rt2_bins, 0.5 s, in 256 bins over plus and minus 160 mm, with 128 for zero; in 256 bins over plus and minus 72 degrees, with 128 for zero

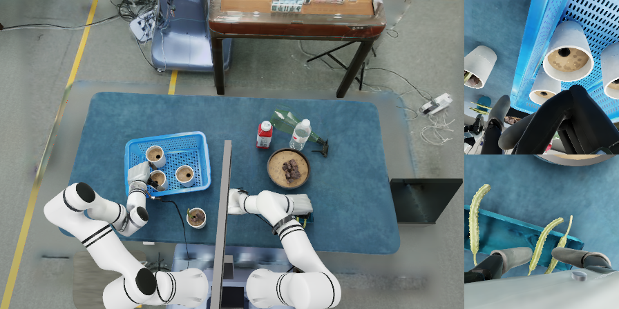R 283 -270 70, -4 -13 -99, 31 -95 11, 24, tips -5 99 115, -19 117 147, -21 81 87, -36 80 73, -52 81 66. L 382 280 157, 12 -55 -83, 88 45 -17, 86, tips 5 73 140, 15 149 147, 23 71 93, 31 80 72, 46 87 62. Camera 16 -29 1314, 38 2 -93, 1 -100 -2

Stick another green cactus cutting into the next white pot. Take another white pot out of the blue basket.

0 128 128 128 128 128 128 191 128 128 128 128 128 128 128 128 128 128 128 128 128 128 128 133 148 112 139 116 189 4 128 128 128 128 128 128 128 128 128 128 128 128 128 128 128
